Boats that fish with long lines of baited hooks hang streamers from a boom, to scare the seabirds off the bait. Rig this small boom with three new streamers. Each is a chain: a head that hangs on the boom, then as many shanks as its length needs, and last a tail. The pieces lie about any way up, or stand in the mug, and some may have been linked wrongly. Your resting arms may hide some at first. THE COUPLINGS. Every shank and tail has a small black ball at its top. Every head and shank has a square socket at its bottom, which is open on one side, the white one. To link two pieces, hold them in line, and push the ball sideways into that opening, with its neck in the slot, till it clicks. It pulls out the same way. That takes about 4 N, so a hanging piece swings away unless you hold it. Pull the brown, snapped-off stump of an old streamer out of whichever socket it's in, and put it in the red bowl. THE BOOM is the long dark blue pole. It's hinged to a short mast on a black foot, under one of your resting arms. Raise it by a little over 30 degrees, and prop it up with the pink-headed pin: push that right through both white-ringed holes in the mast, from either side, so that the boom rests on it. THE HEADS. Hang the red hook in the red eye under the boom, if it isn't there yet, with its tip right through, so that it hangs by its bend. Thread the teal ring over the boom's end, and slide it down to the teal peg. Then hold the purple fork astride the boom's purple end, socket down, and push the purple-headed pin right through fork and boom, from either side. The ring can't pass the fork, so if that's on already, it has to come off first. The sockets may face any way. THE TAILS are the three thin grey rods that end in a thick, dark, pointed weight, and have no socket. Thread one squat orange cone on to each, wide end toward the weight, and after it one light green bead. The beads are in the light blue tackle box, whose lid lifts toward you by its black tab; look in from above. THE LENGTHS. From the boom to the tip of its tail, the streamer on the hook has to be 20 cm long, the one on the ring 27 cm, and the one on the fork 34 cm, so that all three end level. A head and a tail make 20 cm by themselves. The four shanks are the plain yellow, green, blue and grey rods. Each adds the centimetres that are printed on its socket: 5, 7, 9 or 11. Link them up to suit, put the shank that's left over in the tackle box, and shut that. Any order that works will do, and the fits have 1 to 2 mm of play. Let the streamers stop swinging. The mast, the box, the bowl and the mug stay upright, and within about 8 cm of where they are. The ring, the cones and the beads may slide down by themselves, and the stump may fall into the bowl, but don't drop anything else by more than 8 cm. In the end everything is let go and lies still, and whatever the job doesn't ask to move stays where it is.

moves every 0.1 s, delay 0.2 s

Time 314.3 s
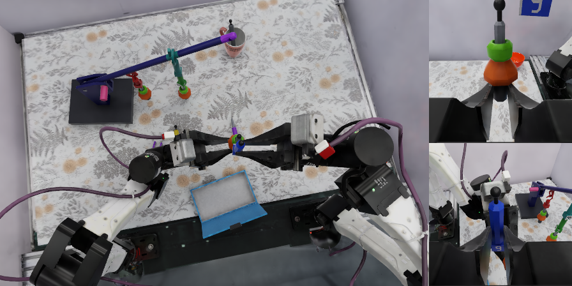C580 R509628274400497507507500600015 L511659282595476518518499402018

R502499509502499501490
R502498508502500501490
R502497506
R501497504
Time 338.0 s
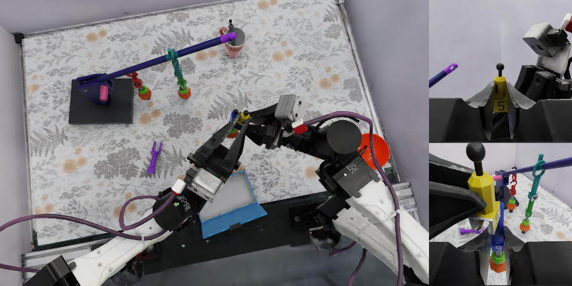C580 R508641292406496534534501594015 L511623288547446570583500444014

L495488504503501498490
L495488503503501498490
L494488503502500498490
L494489503502500497490
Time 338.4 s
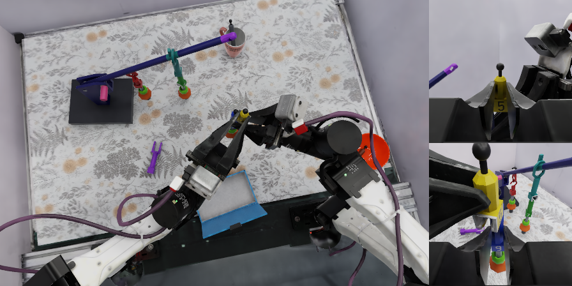C580 R508641292406496534534501594015 L511623288548445568582500443014

L494489503502500497490
L494488503502499497490
L494488503502499497490
L494489503502499498490
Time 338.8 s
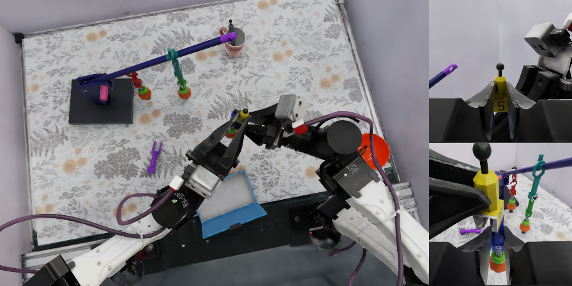C580 R508641292406496534534501594015 L511623288548445568582500442014

L495489502502499498490
L496491501
L498495499
L498496500
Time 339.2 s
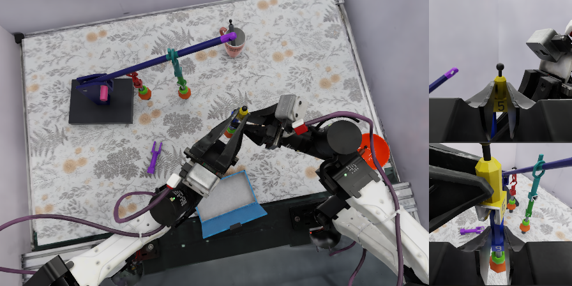C580 R508641292406496534534501594015 L511621289548444567581500442014

L498497500
L498497500
L498498500
L498498500
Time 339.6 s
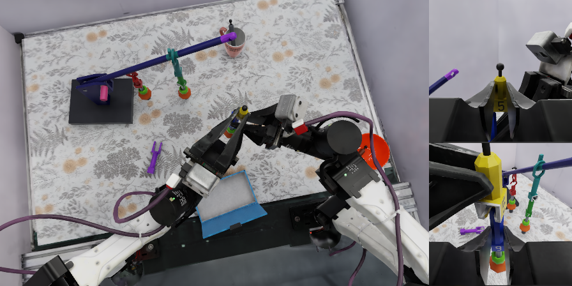C580 R508641292406496534534501594015 L510620289548443567581500442014

L498498500
L498498500
L498498500
L498499500
L498498500
L498499500
L498499500
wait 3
L501500499
L504501497500501501490
L503501497
L503501498
L502501498
L500501499
hold
L501502499
L502503500
L502504501
L502504501
L502504501
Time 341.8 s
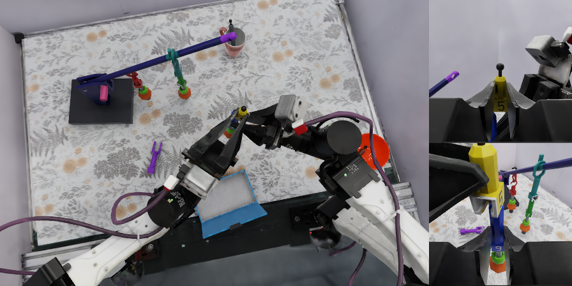C580 R508641292406496534534501594015 L510619288548443566581500441014

L502504501
L502504501
L502504501
L502504501
L502504501
L502504501
L502504501
L502504501
L502504501
L502504500
L502504500
L502504501
L501504500
L501503500
L501504500
L501504501
L501504500
L501503500
L501503500
L501502500
L501500499501501500490
L500501500
L499503501
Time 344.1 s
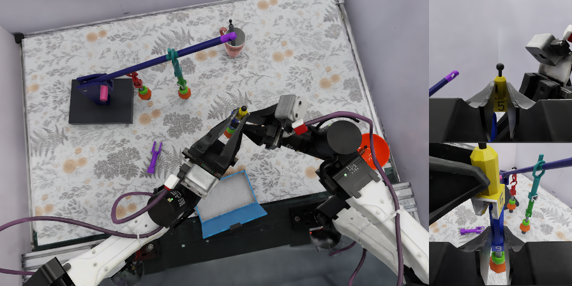C580 R508641292406496534534501594014 L510620289549443567581501441014

L499502501
hold
hold
hold
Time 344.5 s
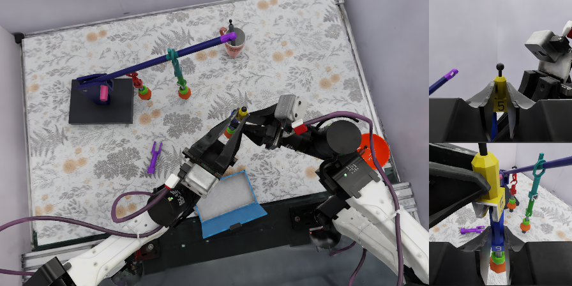C580 R508641292406497534534501594015 L510621289550444566581502441014

hold
hold
hold
hold
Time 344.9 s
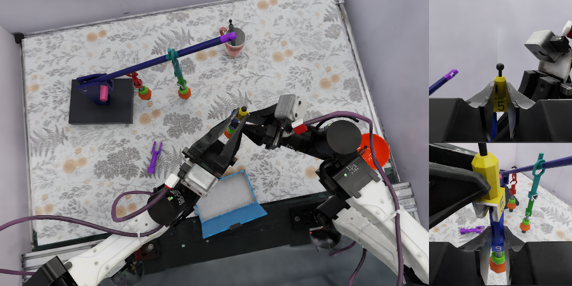C580 R508641292406497535535501594015 L510621289550443566580502441014

hold
hold
hold
L501500499500500500490
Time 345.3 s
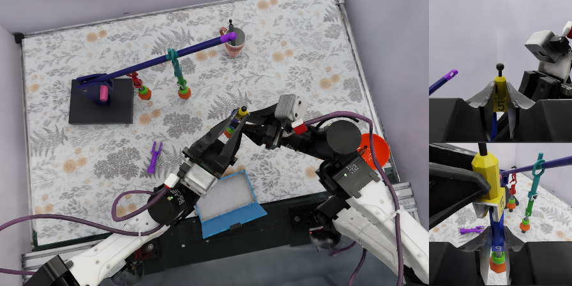C580 R508641292406497535535501594015 L510621289549443565580501440014

L502500499500502501490
L501500500
L500500500
L498499501
L496499502
L496499502
L496499502500499500490
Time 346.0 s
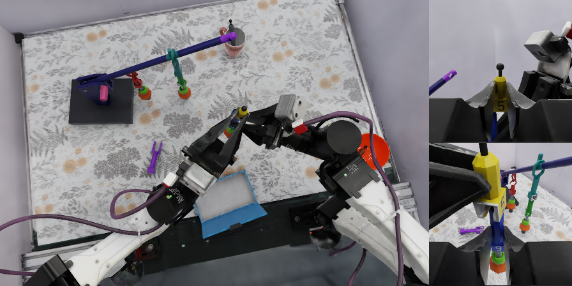C580 R508641292406496535535501594014 L510621289551442564579502439014

L495499502
L495499502
L494499502
L493499503
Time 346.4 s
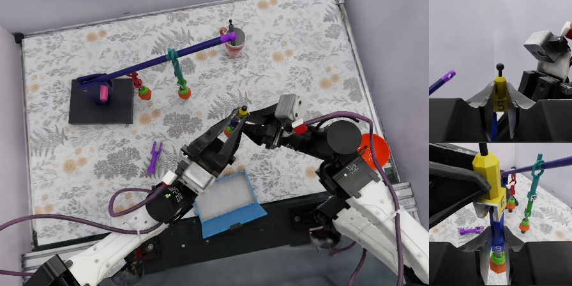C580 R508641292406496535535501594014 L510621289552442563578502438014

L492499504
L491500505
L491500505499497500490
L491500505499496500490
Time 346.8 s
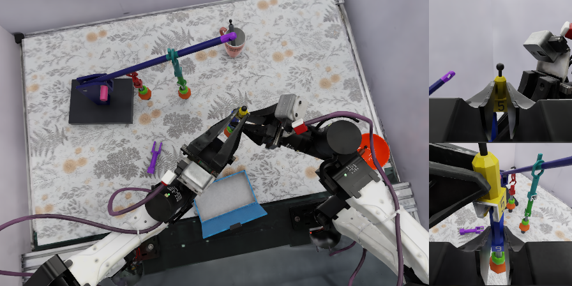C580 R508641292406496535535501594014 L510621289553442562577502437014

L491500505499496500490
L491500505499496500490
L491500505499496500490
L491500505499495500490
L492500505499496500490
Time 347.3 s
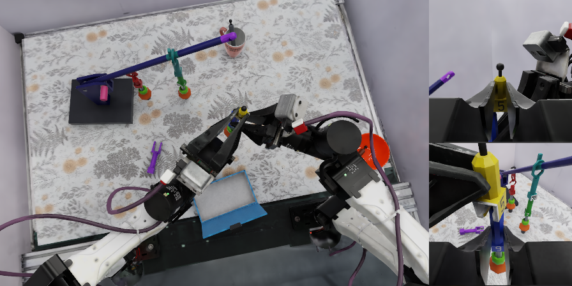C580 R508641292406497535535501594015 L510621289553442562577502436014

L493500505499496500490
L494499504499496500490
L496500503499497500490
L497500503
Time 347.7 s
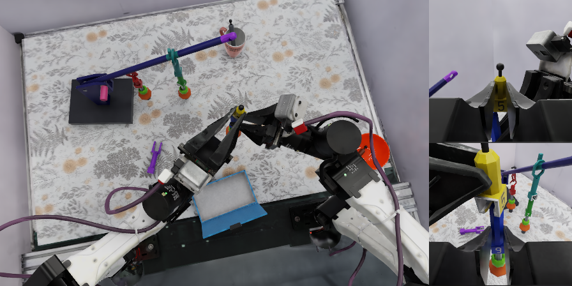C580 R508641292406497535535501594015 L509621290552442563578502437014

L498499502
L498499502
L499499502
L499499501
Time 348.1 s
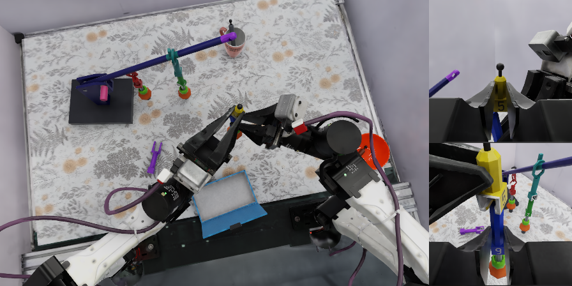C580 R508641292406497535535501594015 L508621290551443564579502438014

hold
hold
hold
hold
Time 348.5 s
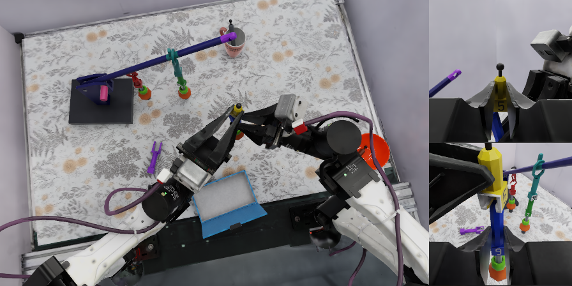C580 R508641292406496535535501594015 L508621290551443565579502439014

hold
L503500497501502501490
L506500495501504501490
L505500495501504501490
L504500495501504501490
L503500495501504501490
L503500495501504501490
L503499495501504501490
L503499495501504501490
L503499495502505501490
L503499495502505500490
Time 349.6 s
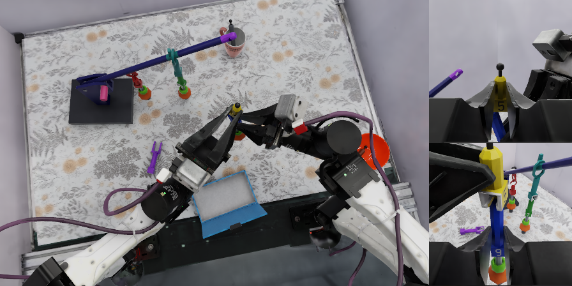C580 R508641292406496535535501594015 L508621291551443565580502440014

L503499496502505500490
L502499496502505500490
L501499497502505500490
L499500498502504500490
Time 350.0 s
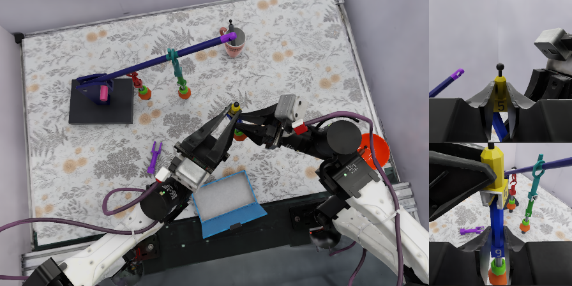C580 R508641292406496535535501594015 L507621291551444565580502440014

L500499497501504500490
L501499497501504499490
L501499497501504499490
L501499497501504499490
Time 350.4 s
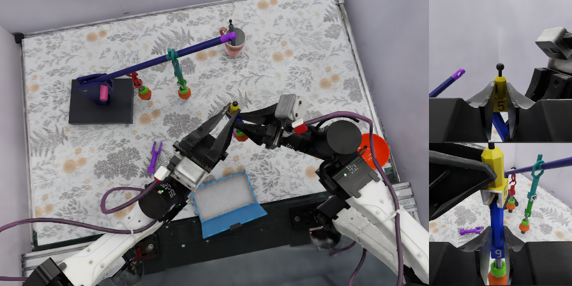C580 R508641292406496535535501594015 L506621291551444565579503439014

L502499496501504499490
L502499496501504499490
L502499496501504499490
L502499496501504499490
R500495500502500503490 L503500497501503500490
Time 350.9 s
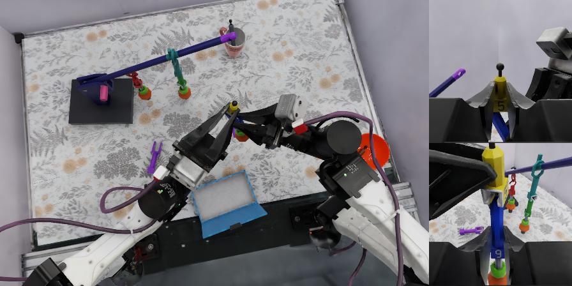C580 R508641292406496535535501594014 L506621292551444565579503439014

R500490500503500506490 L504500498501502501490
R501484499507500510490 L504500498
R501477498509499514490 L504500498
R503475497511499517490 L504500498
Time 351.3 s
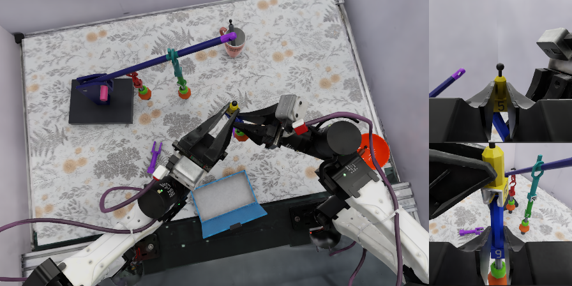C580 R508641292406494535535501594014 L506621291551444565579502439014

R505474495512499519490 L503500498
R507474494514499521490 L503500498
R508474493514499521490 L503500498
R508474492514499521490 L503501499
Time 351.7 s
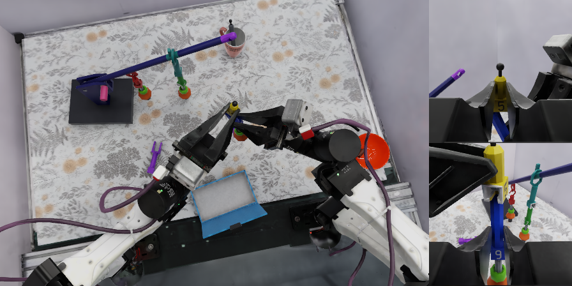C580 R509640292408481534535499594015 L506621291552443564579503439014

R508474491514499521490 L503501499
R507480493512499519490 L503501499
R506486494510499516490 L503501499
R504495496506499511490 L503501499
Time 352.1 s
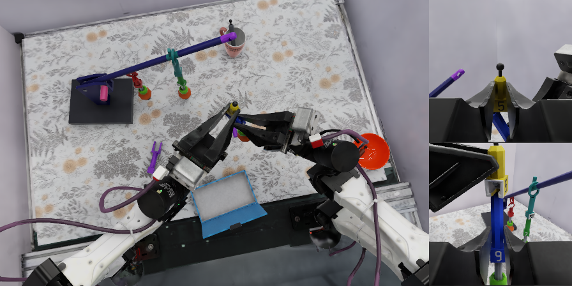C580 R510640291411467532535498594015 L506621291552443564579503439014

R502504499502500506490 L503501499
R501504499500500503490 L503501499
R501503499 L503500499
R501502499 L502499498
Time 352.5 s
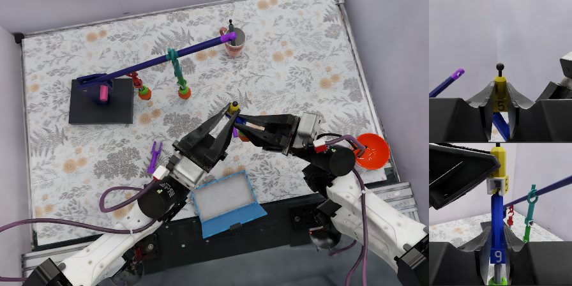C580 R510640291414460531535497594015 L507621291552444564579503439014

R501502499 L502499498
R501502499 L502499498
R501502499 L502499498
R500502499 L502499498
R500502499 L502499498
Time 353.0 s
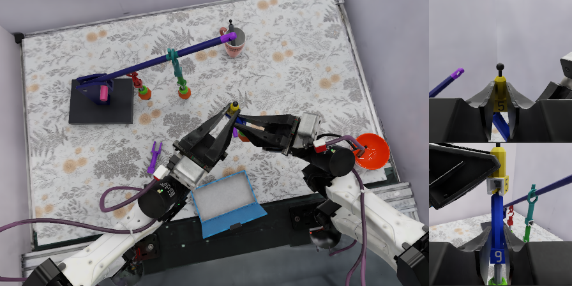C580 R510640291414459531535497594015 L507621291552444564579503438014

R500502499 L502499498
L503500497
L504501496501502501490
L504501495
L503501495
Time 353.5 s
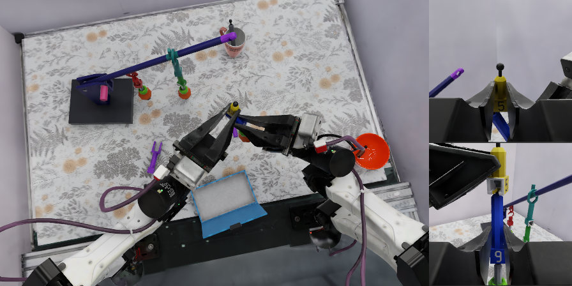C580 R510640291414459531535497594015 L507622291553444564579503438014

L504501494
L505500493
L505499492
L506499491
L506498491
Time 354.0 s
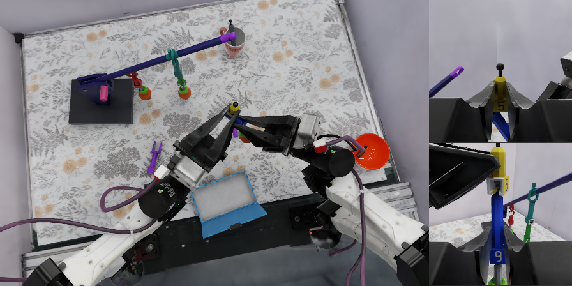C580 R510641291414460531535498594015 L507622291553445564579503438014

L506498491
L505498492
L504499493500503500490
L502499495500503500490
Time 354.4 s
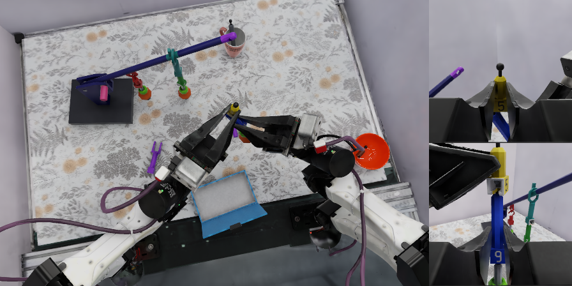C580 R511641291414459531535497594015 L507622291553444564579504439014

L500499496500504500490
L499499497500503500490
L497500499
L497499499
L497499499
L497499499
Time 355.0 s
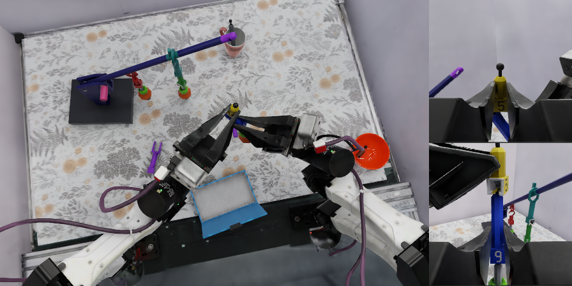C580 R510641291414460531534498594015 L507622291554445563578505438014

L498498499
L498498499
L497498499
L498498499
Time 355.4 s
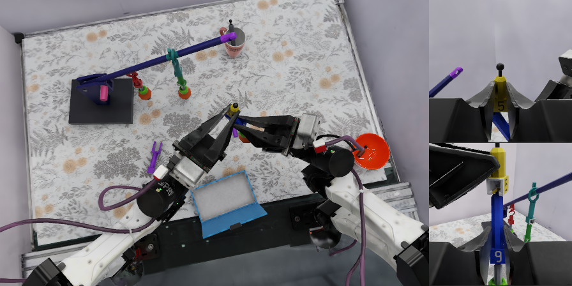C580 R510641291414460531534498594015 L507622291555445563578505437014

L497498499
R500499501 L501500498500501500490
R500500501 L505501496501501501490
L507501496
L508501495500501502490
L510499495499502502490
R500499500 L513498494498503503490
R499497498498499501490 L513492493496505502490
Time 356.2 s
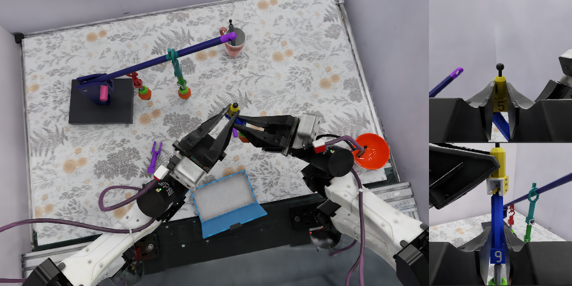C580 R510641291414459530534497594015 L507622291555445563578506438014

R498496497498498501490 L513486491495507501490
R496492495497495502490 L510478487496511498490
R494488493496494503490 L507471482496515495490
R492483491495491504490 L501464477497519492490
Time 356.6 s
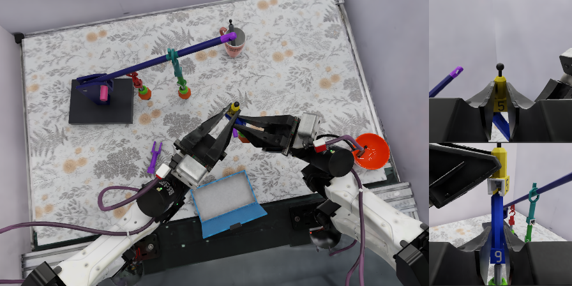C580 R510641291414459530534499594015 L507622291556448564578506438014

R489478490495490505490 L497459475498523490490
R488473489495489506490 L491456475498525489490
R486472488494488506490 L487455476498525488490
R486471488494487507490 L482453477498525487490
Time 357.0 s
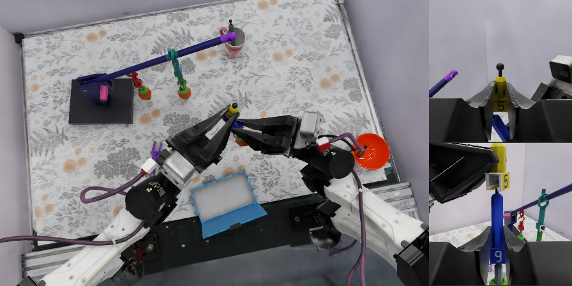C580 R508636287414455525526504597015 L505616289561448560569498428014

R487468487495486507490 L477450478499524486490
R487467486496486508490 L473449481499522485490
R489463486496487509490 L475452480500523486490
R487467490494489507490 L491462473499528489490
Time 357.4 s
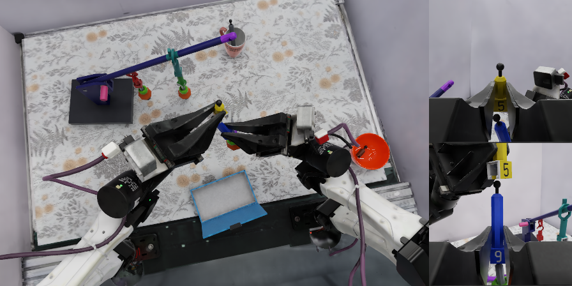C580 R504629282414450514511510599015 L493605290560442556561488422014

R485473494493490505490 L498469474499529492490
R485477498492491504490 L502474477499527494490
R485480500493492503490 L504478481499525496490
R487485503493495502490 L508486484499522498490
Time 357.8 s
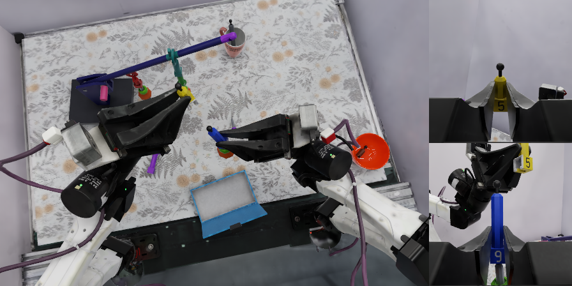C580 R500620277418443504497511599015 L484595289557434549551481416014

R488487504494496501490 L511491486499519500490
R490490506495498500490 L514497485500516501490
R491492508495500499490 L517500483501514501490
R492496509495501498490 L519506483501513502490
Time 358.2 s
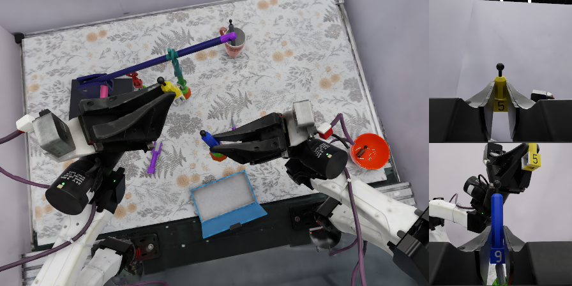C580 R498616275420440499490512599015 L481591289557431545544479413014

R492498510495501498490 L520512485500512503490
R493498511495502498490 L522519488498512504490
R493498512495502498490 L524523490496512504490
R493498512495502498490 L525521490496513504490
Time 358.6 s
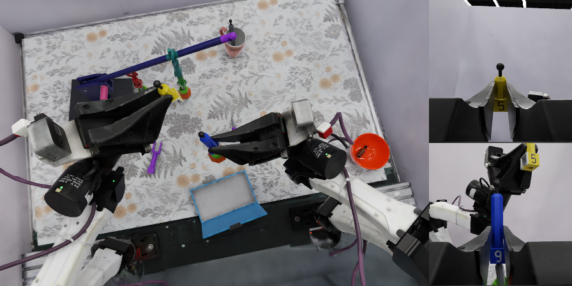C580 R498615274420440498489512599015 L480590288556429543543481412014

R493500511495502497490 L524520490496512504490
R494504511494502497490 L523515490496512504490
R495506510495502497490 L522514491496512504490
R496505507496502498490 L522511491497512504490
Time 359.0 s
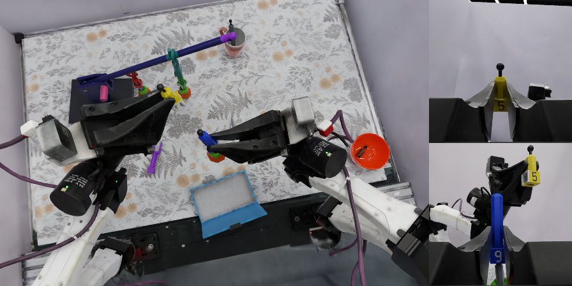C580 R497613275421439498489512599015 L481594288557430543543480412014

R498503505498501498490 L521511491497511504490
L522511491497512504490
L522511491496511504490
R502497499 L519510492497511504490
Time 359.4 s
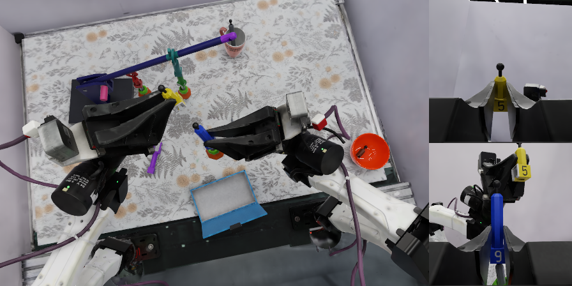C580 R495615277419442503490518598015 L481594288557430543542480412014

R502497498 L513508494497508503490
R502498499 L507506498498505502490
R502498499 L504504499498502501490
R502498499
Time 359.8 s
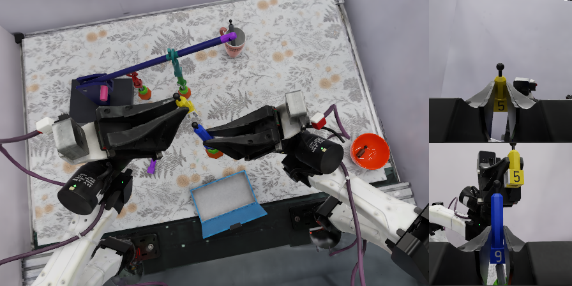C580 R495615277419442503490518598015 L486597285563433539535479409014

R502498498
R502498498
R501499498
R501499498
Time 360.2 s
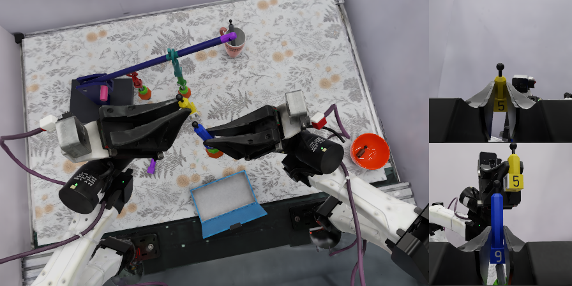C580 R496615277419442503491518598015 L487597286564434539534478408014

R501499498 L499498500
R501499498 L498498499
R501499498 L498498499
R501499498 L498497499
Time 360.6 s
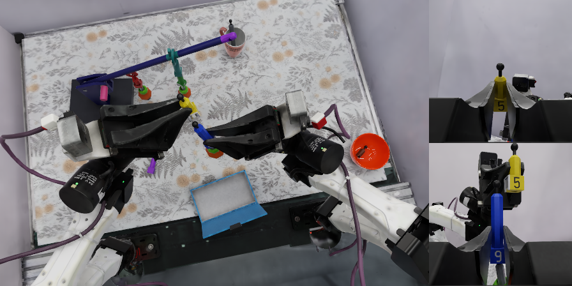C580 R496615277419442503491518598015 L487598286564434540534478409014

R501498498 L498497499
R501499499 L498497499
R501499499 L498498500
L499498500
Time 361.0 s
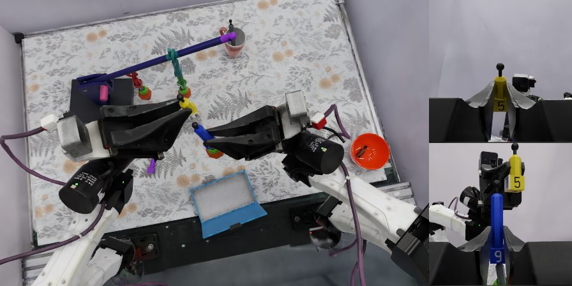C580 R496615277419442502490517598015 L487598285564434540534478409014

hold
hold
hold
hold
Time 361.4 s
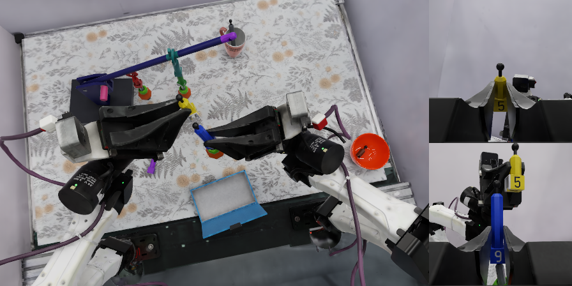C580 R496615277419442502490517598015 L487597285563434540534478409014

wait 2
L500501500
L501501500
L501501498
L502501497
L502500495
L502500494
L501500494
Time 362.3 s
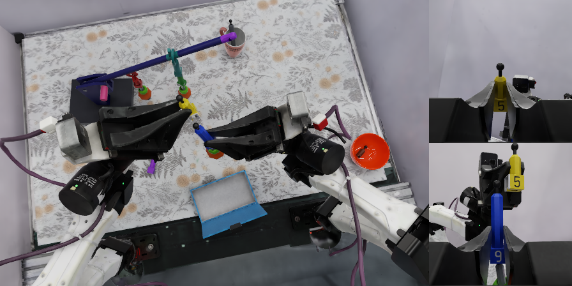C580 R496615277419442502490516598015 L487597285563433539534479408014

L501501494
L501502498
L501503500
L501503500
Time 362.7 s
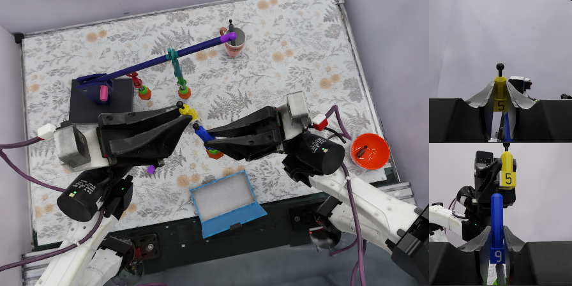C580 R496615277419442501490516598015 L487596282563433539535479409014

L501503500
L501503500
L501503501
L500502501
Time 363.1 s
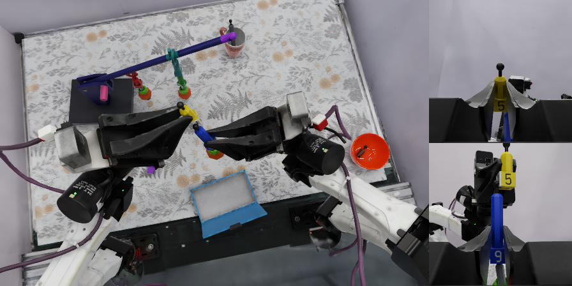C580 R496615277419442501490516598015 L487596282563433540535478409014

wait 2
L501501500
hold
L501501499500499500490
L502501499
L503500497499498500490
L502498495
L503497491
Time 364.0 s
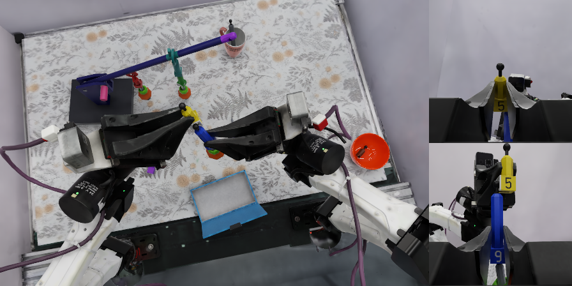C580 R496615277419442501490516598015 L488597282563434541535478409014

L504496488
L504496486501502501490
L504495485503503501490
R499502502 L504496486503504501490
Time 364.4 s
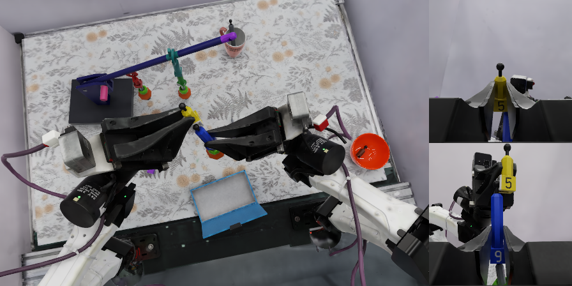C580 R496614276419441501490515598015 L488597282560434544538475411014

R499502503 L505497488503504501490
R499502503 L504497489503504501490
R499502502 L503496489503504501490
R499502502 L503497491503505501490
